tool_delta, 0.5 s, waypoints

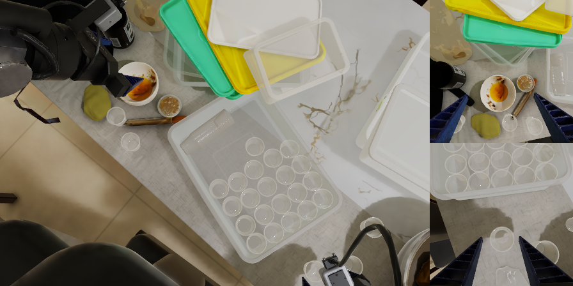R 209 757 -97, -23 85 48, 90 1 43, 59. L -179 643 317, 44 82 36, 64 -1 -77, 103. Camera 821, 0 97 23, 100 0 0

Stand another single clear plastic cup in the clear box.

R486503524500500500501
